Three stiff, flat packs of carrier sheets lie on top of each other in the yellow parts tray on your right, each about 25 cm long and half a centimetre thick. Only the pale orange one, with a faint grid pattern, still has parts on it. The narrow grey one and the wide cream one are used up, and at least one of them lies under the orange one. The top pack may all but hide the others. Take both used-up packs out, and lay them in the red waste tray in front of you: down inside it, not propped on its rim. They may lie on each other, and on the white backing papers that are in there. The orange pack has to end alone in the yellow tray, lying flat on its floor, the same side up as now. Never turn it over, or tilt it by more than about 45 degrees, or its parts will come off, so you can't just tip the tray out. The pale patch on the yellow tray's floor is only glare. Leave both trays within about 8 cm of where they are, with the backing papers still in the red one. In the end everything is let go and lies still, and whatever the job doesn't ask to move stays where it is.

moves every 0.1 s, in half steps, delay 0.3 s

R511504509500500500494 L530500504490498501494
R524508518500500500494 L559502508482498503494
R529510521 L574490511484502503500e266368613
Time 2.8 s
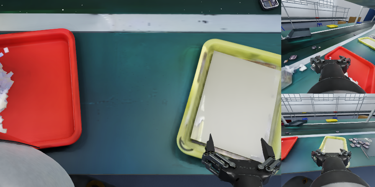C570 R553680295508557582599501490103e503636156 L403682348548559565582496443103e356642215

R528512519500500500493e554500505 L575514492475502507493e266350667
R527512519498500501494e559492503 L585520490471500507494e324384709
R524512516 L580516489473502508500e385428705
R524510518499500502493 L577510494475502507493e438468700
R527510519499502502494 L576500503479502506494
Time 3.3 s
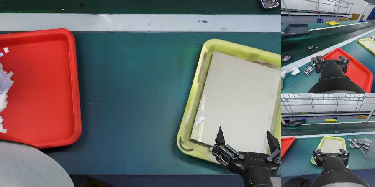C570 R559682299508557582599501490094e510638158 L417681351546567558584489446094e332630236

R524510518e552488506 L567496507483500505495
R522508517498500501494e559478503 L566496512485500505493e511482666
R520514513496498501494 L570498513482498503494e532508651
R522512512 L556498515485498505495
R521510515497502503493e547486511 L570496511484500503493
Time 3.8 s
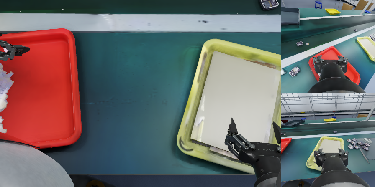C570 R564684304507558581599502489086e522638161 L436683350543580541584481450086e323628279

R521510515495502504494e557476510 L573498508482498503494e585574590
R518510511 L570496511484498501500e572538589
R519512509495500504493 L564500510482498503493
R519510513495502504494e552476514 L568504505480498504493
R519506513495502504500e558464512 L568502503482498503495e572508575
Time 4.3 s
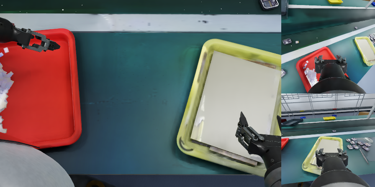C570 R570687307506561579599504489076e535634164 L454684351538589526586476456077e340640308

R513512509493500504493 L565504502482496503493e566490574
R517514509493500504494 L566504503480496504494
R518508511495500504500e549466517 L564506498480498504495
R518506511495502504493e557454516 L562506498482496503493e565484556
R516512506491502505494 L565508495480496504494e563472558
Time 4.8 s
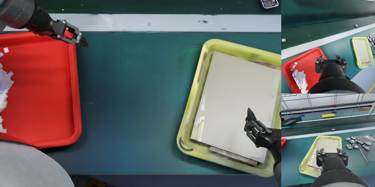C570 R574689311504565576599508488067e545629167 L471685349536593510588470462067e359642325

R512512505491502505500 L562506496481498506495
R515508508493502504493e546462522 L563508494483498505493
R513506509492500507494e554448526 L566510491484496503494e565480537
R514510504489500505500 L562510490486496502495e558474535
R514510504489502505493 L560510493492498502493
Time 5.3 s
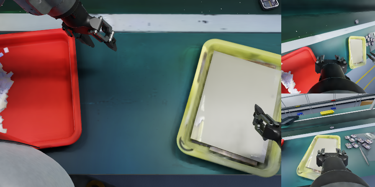C570 R577691313503569572598512485060e555623172 L486686347533594496589468469059e375641335

R511508507490502507494e545454531 L567510486499500502493
R513506509492502507500e548440534 L566510483501500502495e557480523
R513510502487502506493 L564510483500500500493e551470525
R511512501486504508494 L563510488502500499494
R510506505488502508500e539446541 L563512481
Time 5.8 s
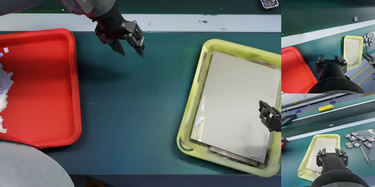C570 R579693315498576565597517483050e567611180 L505689342532594490590466472048e392638341

R511506503488502508493e540436544 L565512479501500502493
R511508501486502508494 L565512481501498502494e564478510
R510510499486504508500 L565512479500500500495e560472512
R511508501486504508493 L562512484501500502493
R507506502486502508494 L565512479501498502494
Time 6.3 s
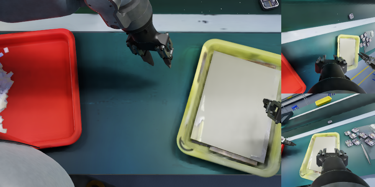C570 R580694315493582556595523479041e575600189 L520691337532594490590466472040e406636343

R509504502488502508495 L561510480500498500495
R506504500493502504500 L535508490
R506504498495502504494 L527508494500500500493e528484502
R501504498493500504494 L531508493500500500494e530482502
R504502499493500504500 L532504488
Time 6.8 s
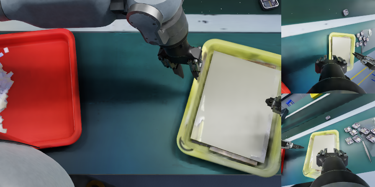C570 R581696316488587548593527474035e580592199 L535693331532594490590467472033e420633343

R502502499495502504500 L523506493
R501504498495502504500 L520504496
R501504498 L516504497
R503504497 L513502496
R501504498496500501500 L512502497
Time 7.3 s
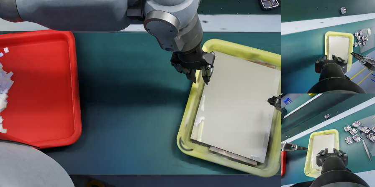C570 R581696316485589544591529472029e581588203 L541695329532594490590467472027e426631342

L512502499
R500502500497500503500 L510502499
L510502499
L506500500e507490502
Le504490505
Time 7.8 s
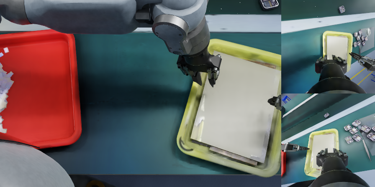C570 R581696316484589542591530471029e582587205 L544695328532594490590467472027e429631341

hold
hold
hold
hold
hold
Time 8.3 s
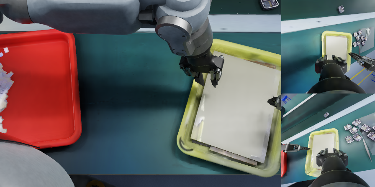C570 R582697316484590541591530471029e582586206 L545695328532594490590467471027e430630341

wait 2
R501516496 L501518496
R501532489 L502534493
R501544489 L500548492
R501546496 L500548494
R501532498 L499534496
R503520497e505478530 L499520496
R501510502e504478526 L503510495
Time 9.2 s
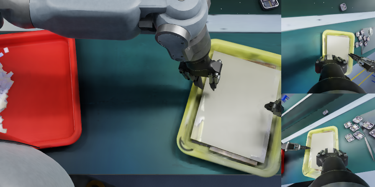C570 R581705314483589541591530471029e583583210 L545704327532594491590467472027e430632340

R503502503 L503508495
R497500505 L505504494
R495498506 L507504494499500498500
R491498505 L510502493
R489498505e501480518 L508502493499500496500
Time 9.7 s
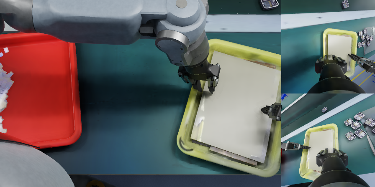C570 R581707314483590541591530471029e584580216 L546706328532594491590467472027e430633339

R489496505e500478521 L510498493
R485492506 L510494491499502496500
R487488506 L510488491
R488482508 L510482491
R485462506 L510460491
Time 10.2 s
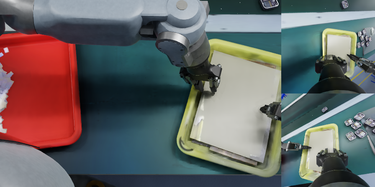C570 R580707314485590541591529470029e584578217 L547706327534594491590465472027e430633339

R485446506e492484473 L512440490
R484444511e491472484 L512438492e507490502
R484450509 L512448490e506492500
R483470507 L513468486
R484486509e499490502 L513482486
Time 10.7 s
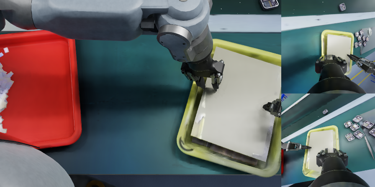C570 R580699314485590541591529470029e583576214 L547698328533594491590465472027e431632340

R483494505e500490506 L511490486
R483496505 L511490486
R483496505 L511490486
R483494505 L511492488
R483494505 L509492489
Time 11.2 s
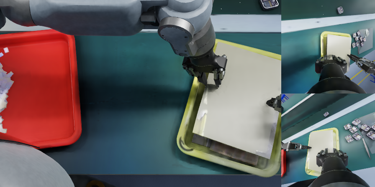C570 R581696314486590540591528470030e582573213 L547695328534594491590465472028e431631340

R483494507 L509492489
R481494508 L509492489
R481494508 L509492489
R483494505 L509492489
R483494505 L509492489
R483494505 L510492491
R481494506 L510492491
R481494506 L510492491
R481496506 L508492491
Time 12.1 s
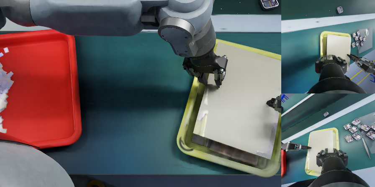C570 R580696315486590540591528470030e582571215 L546695327534594491590465473028e427632341

R481496506 L508494491
R453494510501494504500 L479492492498496499500
R424492512499490504500 L450492492498490499500
R406492513500488506500e498460544 L435492492499490498500
R408494513500486506500e496456551 L434492488499492498500
R414496507499486504500 L442490488499492496500
R412496507500488506500 L440492488499490496500
R409494508500488506500e496476543 L436492490499490498500
R413494509499488504500e495474547 L441492490499492498500
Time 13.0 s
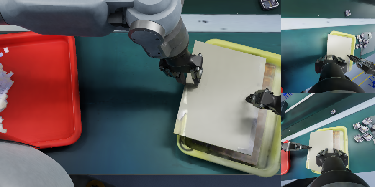C570 R564695317481591538593529478030e582566223 L529694328534594494592465483028e414634343

R412494507497488505500 L441492492499492498500
R408496506498488507500 L438492493499490498500e434496503
R412494507500488506500 L442492494501490498500e438492502
R412494505499488504500 L442492494501492498500
R408494506497488505500 L438492495501492498500
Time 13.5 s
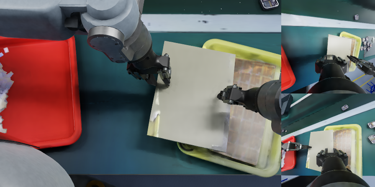C570 R548695320477591535594530484030e581562232 L514694328534594497594466492028e399635344

R412494505498488507500 L440494495499490498500
R412496505500486506500 L442492494499490498500
R409496504499486504500 L439492497501490498500
R411494503497488505500 L443492498501490498500
R413494503497488505500 L443494496501490496500
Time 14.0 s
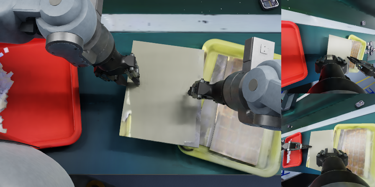C570 R532695322473591532595530492030e579560243 L496694328533594500594467501028e382633342

R409494504498488507500 L441494497501490496500
R413494501498488507500e490508545 L443494498501490498500
R415496502499488504500e488510545 L445492497501490498500
R409496502499486504500 L441492499501490498500
R413494501497486505500 L444494500501490498500
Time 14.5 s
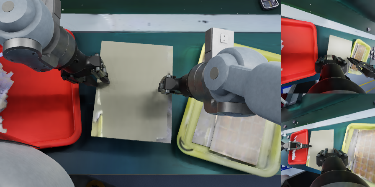C570 R515695324470591527595532499030e576559256 L479694328533594504594467511028e364631337

R413494501497488505500 L446494499501490496500
R411494503497488505500 L441494499501490496500
R413494501498488507500 L446494499499490498500
R415494502500488506500e477516549 L446494499501490498500
R412496505499488504500 L442492502501490496500
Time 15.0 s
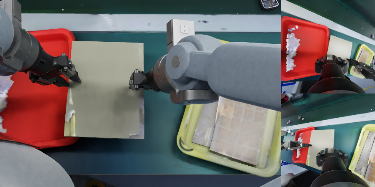C570 R496695326467592522594532508030e570561271 L459694329531595508592468522028e345623327

R413494503497488505500 L446494499501492498500
R416494504497488505500 L446494501501490498500e446464445
R412494505497488505500 L444494500501490498500e444456437
R415494502497488505500e471522544 L446496499501490498500
R415494502498488507500e473526541 L448496499501492496500
